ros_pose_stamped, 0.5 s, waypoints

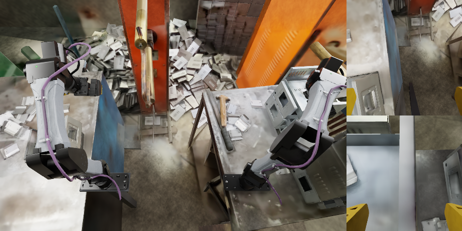R 239 -570 260, 6 -62 -79, -100 -10 0, 71. L 274 358 309, 45 0 -89, 0 -100 -1, 93. Camera -199 22 899, 52 -1 -85, 0 -100 1
right_pose: {position: {x: 0.2390, y: -0.5699, z: 0.2602}, orientation: {x: 0.701, y: -0.634, z: 0.241, w: 0.221}}
right_gripper: {position: 0.0715}
left_pose: {position: {x: 0.2735, y: 0.3580, z: 0.3091}, orientation: {x: -0.972, y: 0.002, z: -0.233, w: 0.003}}
left_gripper: {position: 0.0930}

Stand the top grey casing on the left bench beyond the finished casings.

right_pose: {position: {x: 0.2379, y: -0.5717, z: 0.2611}, orientation: {x: 0.694, y: -0.638, z: 0.243, w: 0.230}}
right_gripper: {position: 0.0721}
left_pose: {position: {x: 0.2735, y: 0.3580, z: 0.3092}, orientation: {x: -0.972, y: 0.002, z: -0.234, w: 0.003}}
